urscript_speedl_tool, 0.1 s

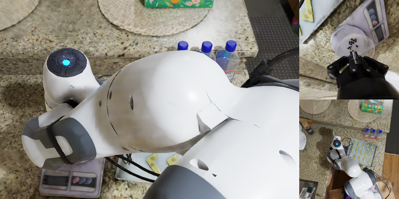R -203 754 455, -19 97 18, -68 0 -73, 13. Camera 812, 2 80 60, 100 -2 0

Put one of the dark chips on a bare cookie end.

speedl(in_tool([0.003, 0.002, 0.021, 0.00, 0.00, 0.00]), a=5)
rq_move(218)
